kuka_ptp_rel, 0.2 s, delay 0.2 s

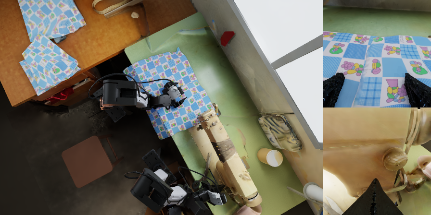R joints -72 74 16 31 -49 -20, 209 -470 113, 89 -33 -30, -35 -94 -1, 0. L joints -39 110 29 51 -28 -14, 363 35 24, 89 -13 -45, -14 -99 1, 94. Camera 163 -49 1065, 6 7 -100, 79 -62 0

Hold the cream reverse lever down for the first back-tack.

L: PTP_REL {A1 0.63, A2 1.24, A3 1.90, A4 -0.88, A5 0.39, A6 0.26}
